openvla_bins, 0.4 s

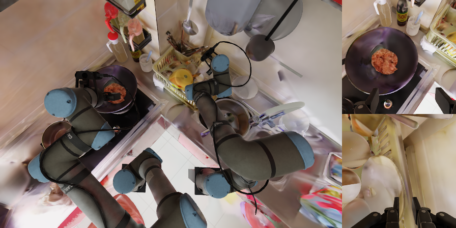R 275 -298 1016, 18 -25 95, 69 -66 -30, 24. L -282 -85 725, 2 -20 98, 100 2 -2, 88. Camera 1095, 0 -29 -96

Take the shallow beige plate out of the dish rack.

129 127 131 128 128 128 69 128 128 128 128 128 128 255
